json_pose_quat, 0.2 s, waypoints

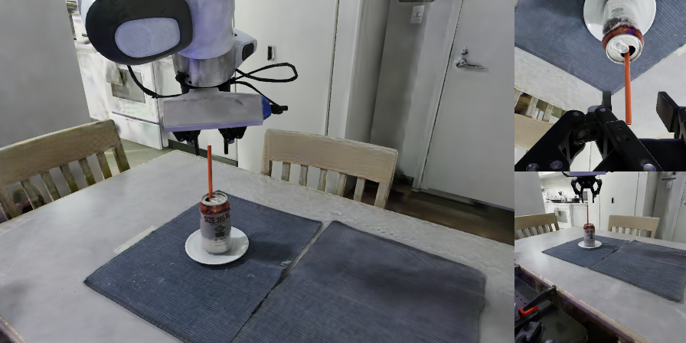R 556 37 252, 35 29 -89, -64 77 -1, 44. Camera 107 -361 487, 75 50 -43, 55 -83 0
{"arm": {"position": [0.556, 0.037, 0.252], "rotation": [0.222, -0.333, 0.913, 0.076], "gripper": 0.044}}

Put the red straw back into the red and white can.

{"arm": {"position": [0.531, 0.032, 0.278], "rotation": [0.219, -0.334, 0.913, 0.083], "gripper": 0.045}}
